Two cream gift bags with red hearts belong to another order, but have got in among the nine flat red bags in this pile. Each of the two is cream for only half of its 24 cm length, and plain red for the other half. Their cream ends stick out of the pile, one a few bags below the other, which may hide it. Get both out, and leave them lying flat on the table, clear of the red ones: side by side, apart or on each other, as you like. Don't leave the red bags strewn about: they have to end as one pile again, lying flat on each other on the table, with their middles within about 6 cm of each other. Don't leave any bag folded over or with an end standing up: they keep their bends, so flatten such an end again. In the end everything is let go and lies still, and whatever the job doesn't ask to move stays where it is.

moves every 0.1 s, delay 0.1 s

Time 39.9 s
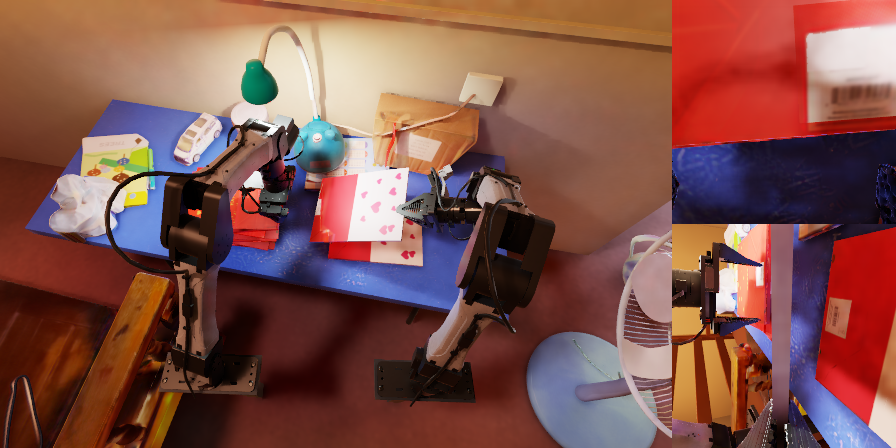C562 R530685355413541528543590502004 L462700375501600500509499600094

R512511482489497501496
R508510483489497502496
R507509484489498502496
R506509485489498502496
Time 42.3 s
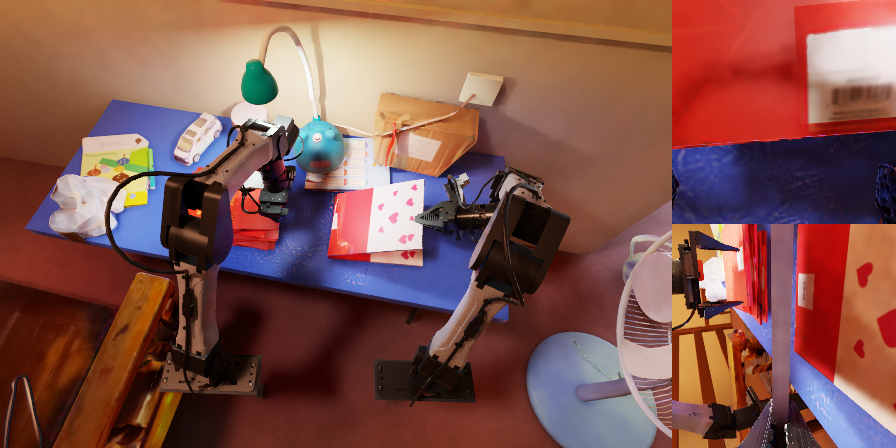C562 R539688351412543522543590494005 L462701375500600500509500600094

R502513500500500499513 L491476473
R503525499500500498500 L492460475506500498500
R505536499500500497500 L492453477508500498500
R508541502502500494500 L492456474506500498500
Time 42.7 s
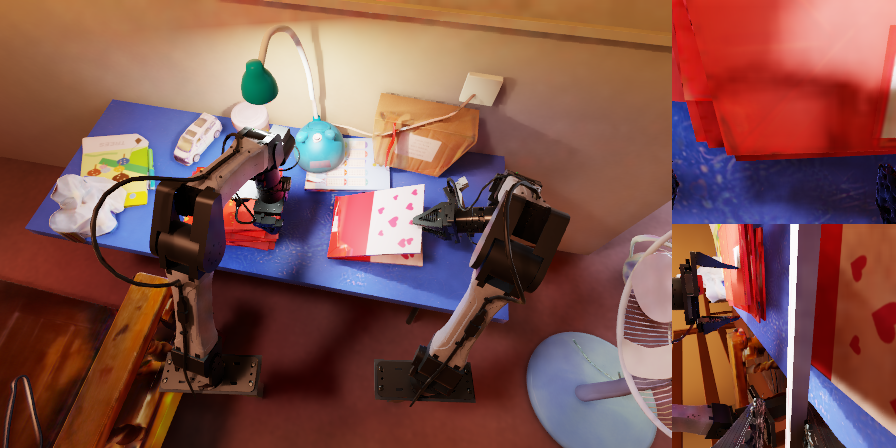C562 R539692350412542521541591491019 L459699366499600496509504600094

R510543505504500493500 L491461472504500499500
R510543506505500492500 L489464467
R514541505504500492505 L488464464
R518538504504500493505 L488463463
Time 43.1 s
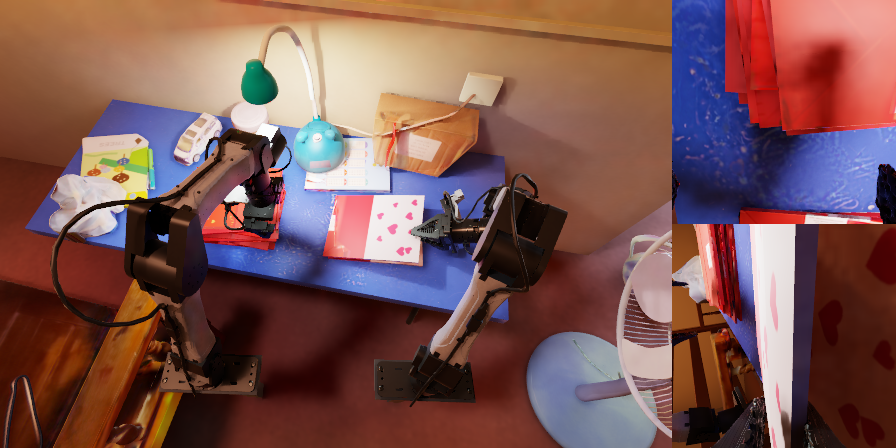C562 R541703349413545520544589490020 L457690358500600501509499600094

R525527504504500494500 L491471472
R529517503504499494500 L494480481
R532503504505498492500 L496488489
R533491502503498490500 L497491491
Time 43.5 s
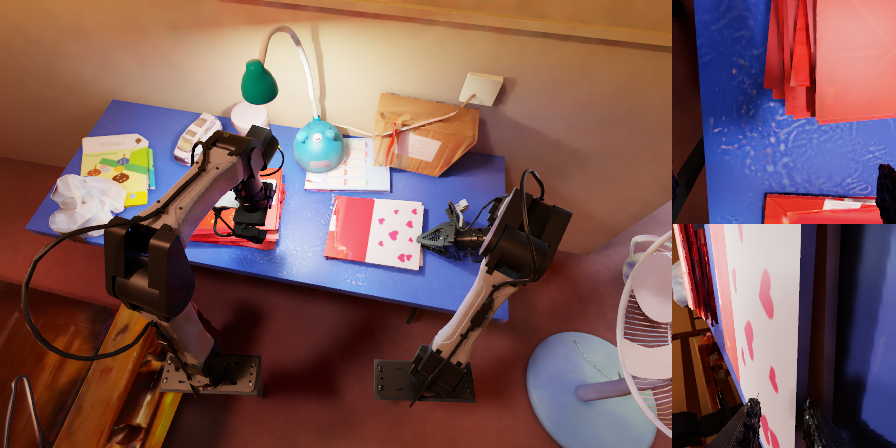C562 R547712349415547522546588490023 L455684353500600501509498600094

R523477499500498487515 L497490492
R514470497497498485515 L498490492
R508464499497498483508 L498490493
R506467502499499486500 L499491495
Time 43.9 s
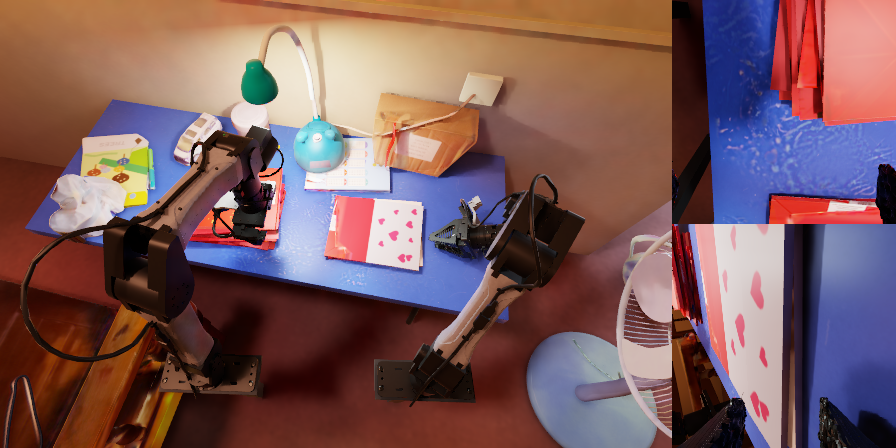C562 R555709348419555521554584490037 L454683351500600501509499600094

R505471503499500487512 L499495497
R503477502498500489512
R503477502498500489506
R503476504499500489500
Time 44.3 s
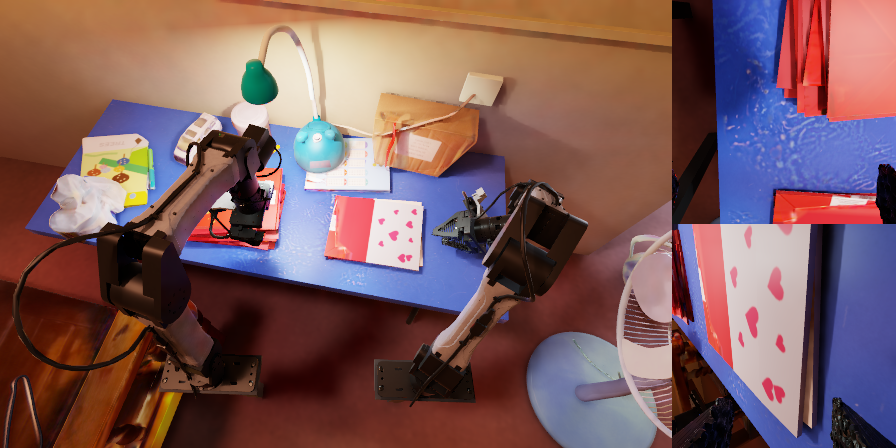C562 R556703347424563520562578489049 L454681350500600501509499600094

R503476505500500490500
R503477505500501490500
R503478504501501491500
R503477504501501491500
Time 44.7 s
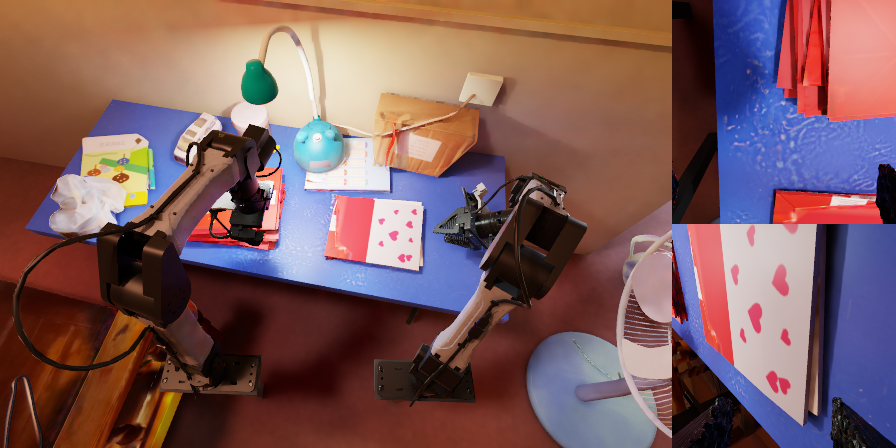C562 R556700347428567518566574487049 L454681350500600501509499600094

R503478505502500491500
R503481506502500492500
R502484506502500494500
R501486505502500495500
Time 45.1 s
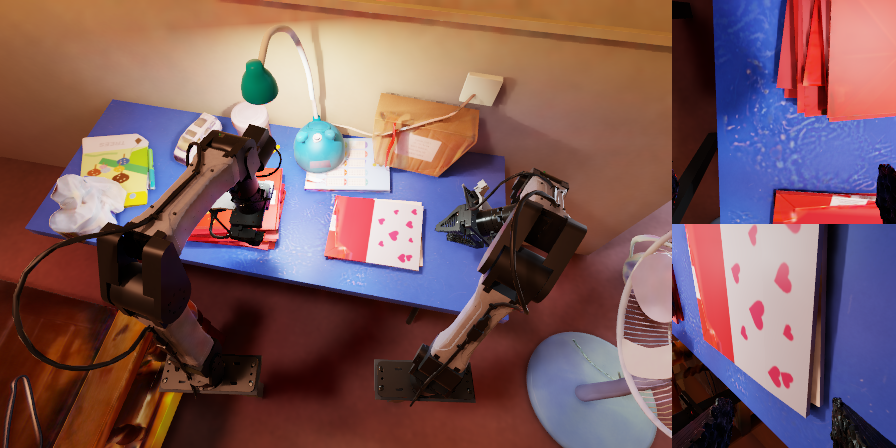C562 R557698347430570517568572486049 L454681350500600501509499600094

R501486505502501495500
R501486506503501495500
R501487505503500495500
R502491504503500497500
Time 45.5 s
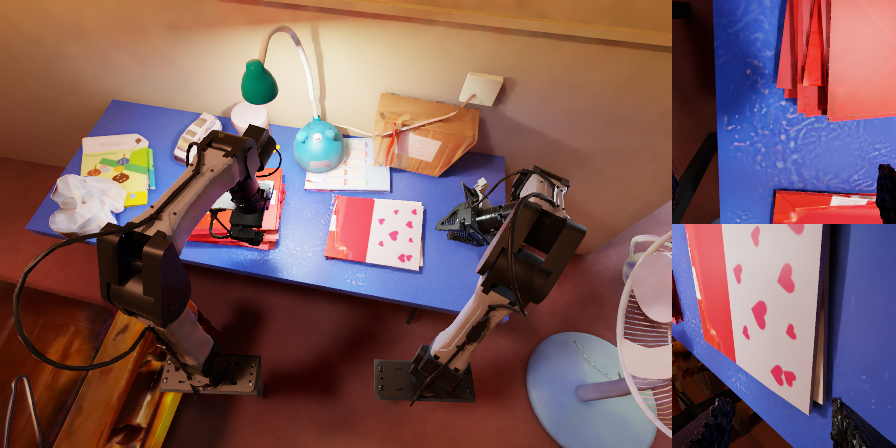C562 R557696348432571517570570487049 L454681350500600501509499600094

R502497502
hold
R500502500
R500502500
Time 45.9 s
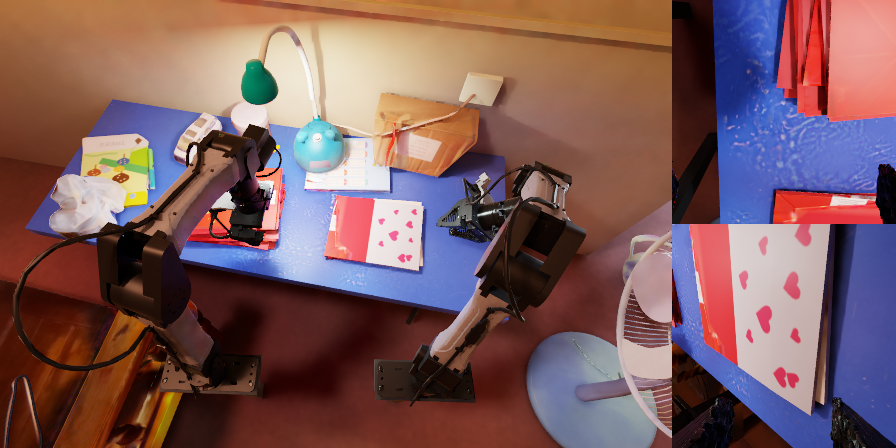C562 R557694348434573519572569488049 L454681350500600501509499600094

R500502500
R500502500
hold
hold
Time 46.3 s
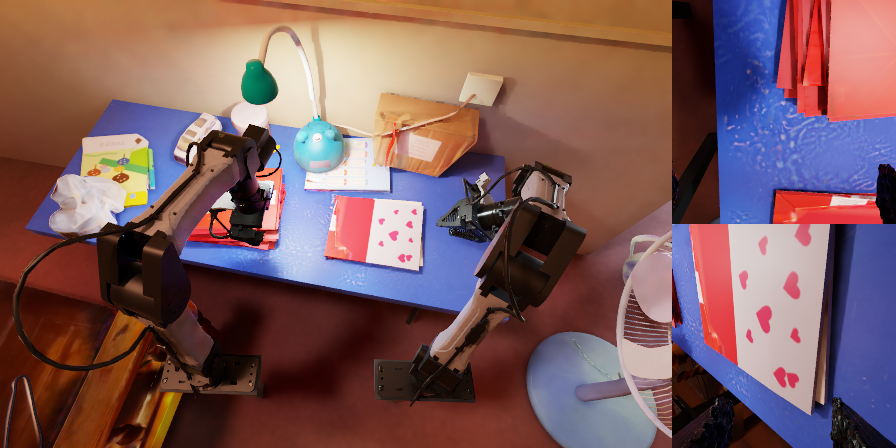C562 R557694348434573519572569488049 L454681350500600501509499600094

hold
hold
hold
hold
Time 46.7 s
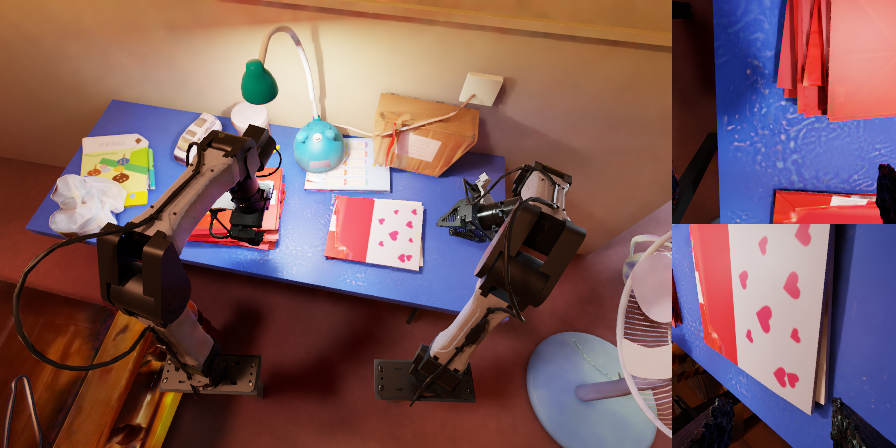C562 R557694348434573519572569488049 L454681350500600501509499600094

hold
hold
hold
hold
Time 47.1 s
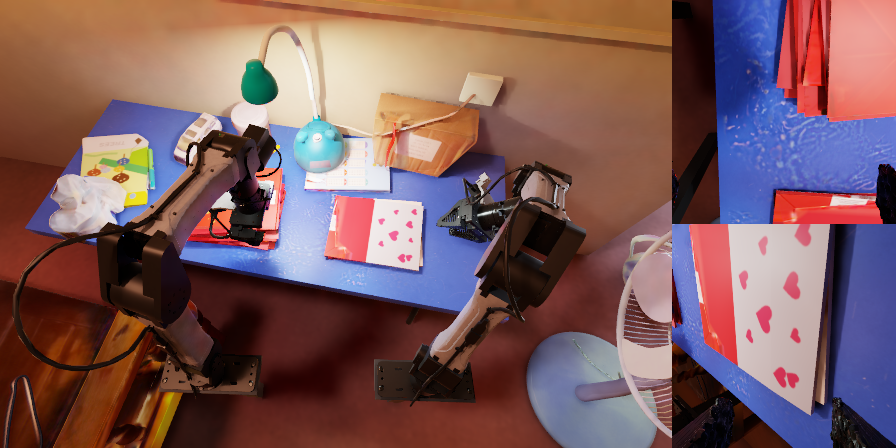C562 R557694348434573519572569488049 L454681350500600501509499600094

done
